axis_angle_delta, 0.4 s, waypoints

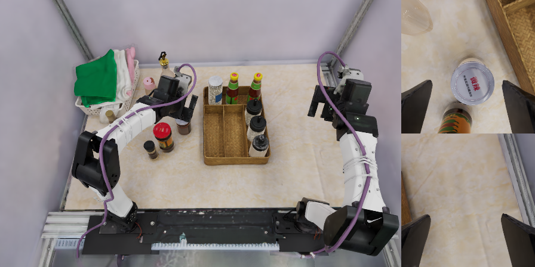R 321 -381 238, 78 -20 -60, -24 -97 1, 87. L 401 128 128, 62 -26 -74, -40 -92 -1, 88. Camera -175 13 952, 50 4 -87, 1 -100 -4

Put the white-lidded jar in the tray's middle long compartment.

right position: 0.7 0.2 -1.1; rotation: 0.06 -0.31 0.95 2.2; gripper: 8.8
left position: 0.4 -0.7 0.8; rotation: -0.61 -0.71 -0.35 1.7
